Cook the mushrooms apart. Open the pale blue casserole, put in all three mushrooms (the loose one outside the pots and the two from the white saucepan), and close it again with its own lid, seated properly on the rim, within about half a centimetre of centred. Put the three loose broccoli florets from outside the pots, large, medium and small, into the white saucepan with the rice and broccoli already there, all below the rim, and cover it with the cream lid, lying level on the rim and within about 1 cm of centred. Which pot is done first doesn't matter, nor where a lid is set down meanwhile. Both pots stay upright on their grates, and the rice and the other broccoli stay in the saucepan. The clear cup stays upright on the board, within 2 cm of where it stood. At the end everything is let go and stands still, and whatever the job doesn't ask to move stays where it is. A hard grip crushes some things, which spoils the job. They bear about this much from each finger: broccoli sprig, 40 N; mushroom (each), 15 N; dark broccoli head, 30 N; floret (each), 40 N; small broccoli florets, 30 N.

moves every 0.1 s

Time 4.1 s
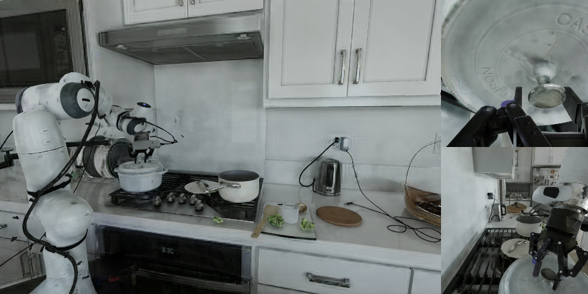C509 R388572563477590537413498450042e379492424

R498503496499500497474
R500503495499500497484
R500503495499500497484
R500503495499500497484
R500503495
R500503495
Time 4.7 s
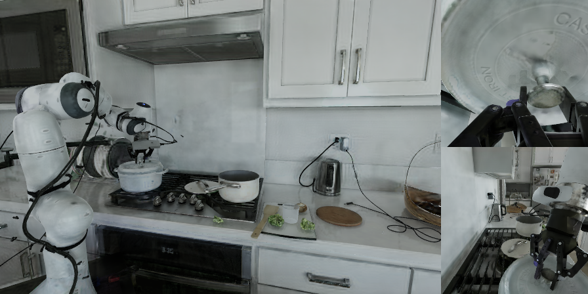C509 R387572563477590537413499450037e379492424

R500503495
R500503495
R500494495
R500485495
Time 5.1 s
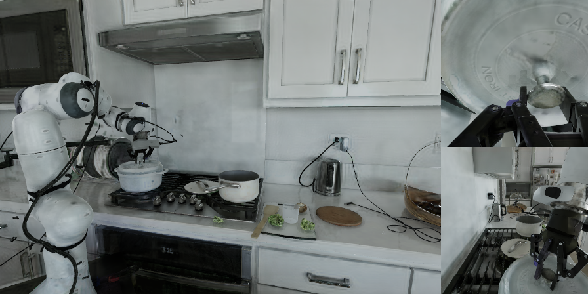C509 R387572563479591537413500450037e378492424

R500469495
R500452496
R499453496
R500454500
